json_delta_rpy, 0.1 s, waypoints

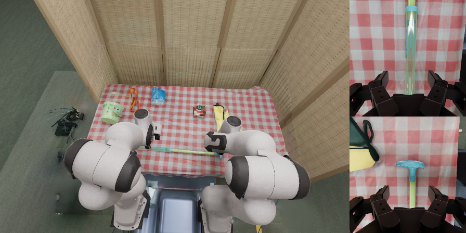R 338 -257 110, 0 2 -100, -100 1 0, 68. L 337 177 111, -1 -3 -100, -100 -1 1, 68. Camera -136 -10 1214, 52 4 -85, 8 -100 1

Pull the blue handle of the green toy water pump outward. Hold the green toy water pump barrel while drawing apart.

{"right": {"position": {"x": -13.0, "y": 1.3, "z": 7.3}, "rotation": {"roll": -1.4, "pitch": 0.2, "yaw": 0.4}}, "left": {"position": {"x": -8.7, "y": 6.7, "z": 4.9}, "rotation": {"roll": 1.2, "pitch": -0.6, "yaw": -1.0}}}
